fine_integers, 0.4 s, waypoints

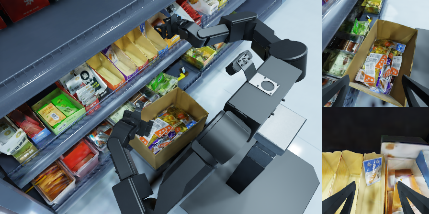R 577 -173 695, 96 3 -29, 4 -100 2, 67. L 343 198 541, 21 -75 -63, -97 -26 -1, 83. Camera -86 559 1455, 38 -42 -83, -74 -67 0
57728,-17289,69548,-25101,-649,-18680,6736,34274,19762,54140,19420,-14985,9279,8341

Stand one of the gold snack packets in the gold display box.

41603,-19176,64888,-24461,-6499,-14762,6846,34270,19758,54132,19424,-14978,9265,8428
